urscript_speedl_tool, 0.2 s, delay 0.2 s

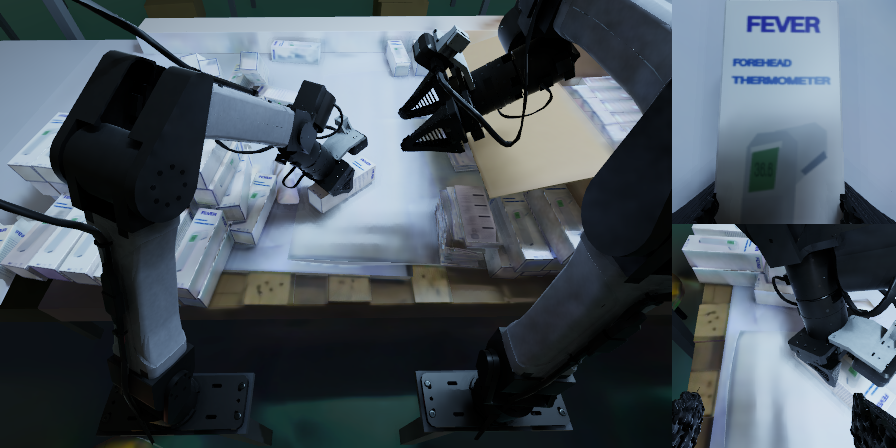R 104 298 395, -82 58 5, 7 1 100, 73. L 11 514 492, 44 84 31, 66 -7 -75, 43. Camera 546, 0 80 60, 100 0 0

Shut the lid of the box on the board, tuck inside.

speedl(in_tool([0.002, 0.000, -0.001, 0.00, 0.00, 0.00]), a=5) # right
rq_move(54) # right
speedl(in_tool([-0.002, 0.001, 0.005, 0.00, 0.00, 0.00]), a=5) # left
rq_move(147) # left
